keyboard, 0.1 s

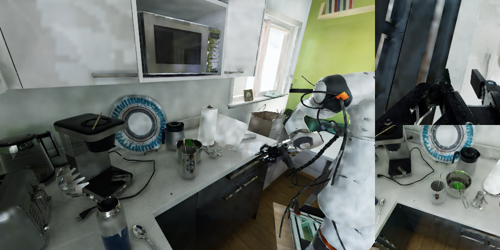R 479 553 863, -71 60 38, -51 -80 32, 33. Camera 565, 0 36 93, 100 -1 0

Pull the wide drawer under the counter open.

> d8 f6 w2 e1 j1
